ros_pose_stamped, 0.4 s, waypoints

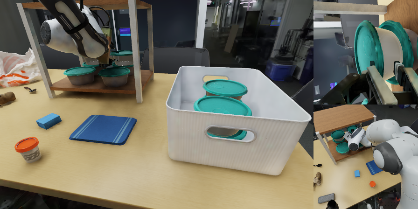R 741 366 174, 91 15 -37, -37 -6 -93, 35. Camera 174 -316 338, 71 54 -46, 59 -80 -2
pose: {position: {x: 0.7414, y: 0.3656, z: 0.1743}, orientation: {x: -0.633, y: 0.535, z: -0.362, w: 0.426}}
gripper: {position: 0.0349}

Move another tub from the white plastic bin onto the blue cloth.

pose: {position: {x: 0.6170, y: 0.3254, z: 0.1881}, orientation: {x: -0.608, y: 0.582, z: -0.371, w: 0.392}}
gripper: {position: 0.0341}
